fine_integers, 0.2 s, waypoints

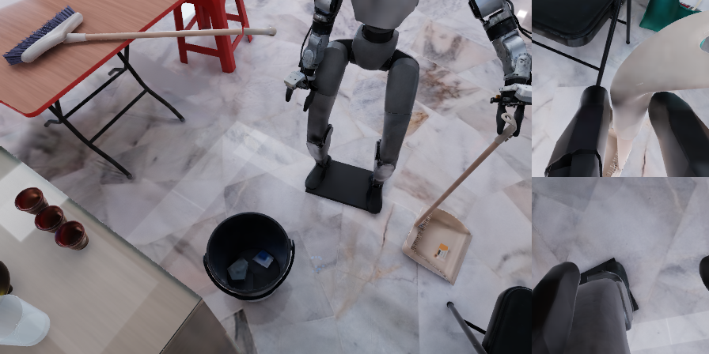R 131 -198 535, 43 -13 -89, -39 -92 -5, 69. L 217 405 717, 81 13 -58, 23 -97 9, 21. Camera 1008 53 1501, -48 -22 -85, -35 93 -4
13120,-19804,53547,29490,-6207,7135,6940,21711,40467,71686,-27429,-3867,-14329,2148

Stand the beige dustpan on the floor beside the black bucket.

13120,-19806,53547,29490,-6208,7135,6940,22179,40643,74186,-27265,-4031,-14613,0
